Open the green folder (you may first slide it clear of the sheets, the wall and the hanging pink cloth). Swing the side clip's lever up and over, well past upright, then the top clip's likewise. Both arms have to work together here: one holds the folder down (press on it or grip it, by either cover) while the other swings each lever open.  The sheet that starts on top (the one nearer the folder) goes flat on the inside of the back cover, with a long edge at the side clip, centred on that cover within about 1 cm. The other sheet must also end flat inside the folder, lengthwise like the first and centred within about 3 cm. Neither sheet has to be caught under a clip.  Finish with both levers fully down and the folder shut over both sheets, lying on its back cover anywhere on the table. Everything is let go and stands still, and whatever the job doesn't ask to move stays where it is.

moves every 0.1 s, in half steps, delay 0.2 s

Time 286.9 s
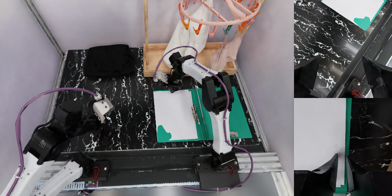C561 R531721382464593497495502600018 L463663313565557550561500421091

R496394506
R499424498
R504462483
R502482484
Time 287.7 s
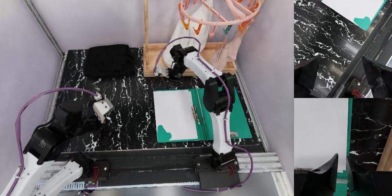C561 R531708381465593495495504600018 L463663313565557550561500421091

R496494506
R496496506
R495498504
R497502503
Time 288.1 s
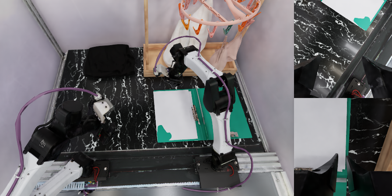C561 R531707382464593496495503600018 L463663313565557550561500421091

R497502503
R499502503
hold
hold
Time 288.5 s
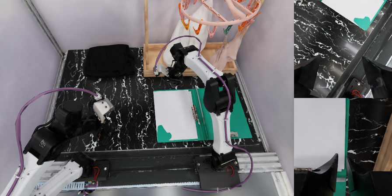C561 R531707383464593497495502600018 L463663313565557550561500421091

hold
R501504497
R501504497
R514482486498514501500
R527460475498530501500
R542446458498546501500 L535514519500504500500
R551438454500558500500 L570530535501506497500
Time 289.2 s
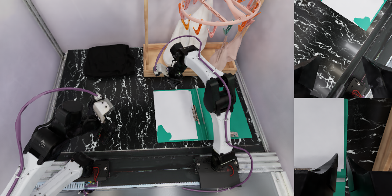C561 R531706382463593498497501600018 L463663313565557550561500421091

R560458444500570500500 L601544555501508497500
R565484436500578500500 L615550569503506497500
R572512425498586501500 L617538579508502493500
R574520426501590502500 L618524583513500489500
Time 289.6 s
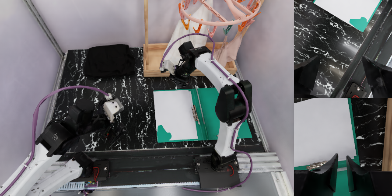C561 R538695373462592508521500598018 L472669315567560544556498417091

R575520432505594502500 L621518579516502485500
R574518437507596502500 L623516579516504485500
R571520440507596502500 L624516576516506485500
R569524441507594502500 L625518574514506486500
